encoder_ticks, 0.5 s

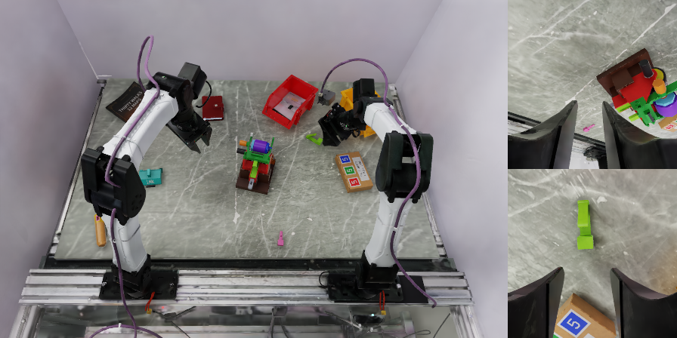R joints -1 121 94 -39 -28 -46, 474 -253 58, 36 47 -81, 78 -62 -1, 52. L joints -20 107 105 -75 -4 -64, 351 153 173, 22 -3 -98, 69 -71 17, 29. Camera -200 28 953, 52 -3 -85, 0 -100 3
2042,3430,3121,1599,1729,1526,52,1818,3270,3240,1190,2007,1314,29

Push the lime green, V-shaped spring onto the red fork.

2049,3437,3117,1616,1715,1506,52,1897,3074,2977,1391,1993,1715,30
